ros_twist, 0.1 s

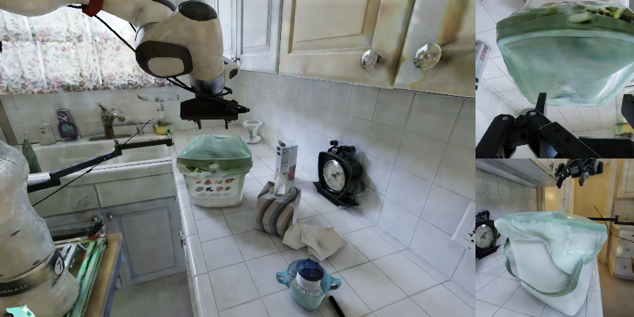R 472 191 328, 18 56 -81, -96 30 -1, 78. Camera 333 -498 520, 28 88 -40, 95 -30 0

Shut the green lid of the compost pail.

twist: {linear: {x: 0.000, y: 0.000, z: 0.000}, angular: {x: 0.02, y: 0.02, z: -0.04}}
gripper: {position: 0.087}
